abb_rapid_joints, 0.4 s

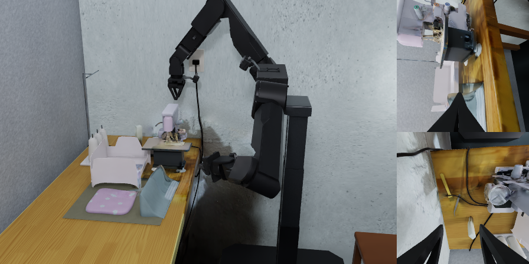R joints 38 174 10 -102 7 -9 -38, 423 -272 246, 1 1 -100, 1 100 1, 48. L joints 7 -67 -68 130 -45 13 -24, 250 151 91, 73 -64 -25, -29 4 -95, 0. Camera 40 1715 805, 13 -93 -34, -99 -14 0
T_ROB_R: MoveAbsJ [38.5,174.1,9.9,-101.6,6.9,-8.6,-38.4], vmax, fine, tool0;
T_ROB_R: g_MoveTo 47.7;
T_ROB_L: MoveAbsJ [6.7,-67.5,-68.0,129.7,-45.2,13.4,-23.8], vmax, fine, tool0;
T_ROB_L: g_MoveTo 0.0;

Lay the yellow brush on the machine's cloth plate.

T_ROB_R: MoveAbsJ [61.0,176.3,18.4,-93.6,6.7,-17.1,-23.2], vmax, fine, tool0;
T_ROB_R: g_MoveTo 48.1;
